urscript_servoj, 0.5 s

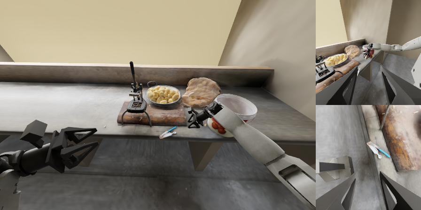R joints -40 -41 40 82 -4 -35 73, 658 -179 233, 9 59 -81, 96 -25 -7, 55. L joints -24 31 40 -140 50 36 58, 344 262 530, 50 -87 0, -87 -50 0, 57. Torso joints -65. Base. Camera 155 62 810, 79 -1 -62, 0 -100 1
servoj([-0.6913, -0.7070, 0.6949, 1.4291, -0.0644, -0.6146, 1.2656]) # right
rq_move(98) # right
servoj([-0.4226, 0.5450, 0.6939, -2.4380, 0.8756, 0.6247, 1.0043]) # left
rq_move(92) # left
set_torso([-0.065])
set_base([0.000, 0.000, 0.0000])

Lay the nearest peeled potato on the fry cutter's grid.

rq_move(97) # right
rq_move(93) # left
set_base([0.024, 0.008, 0.0000])
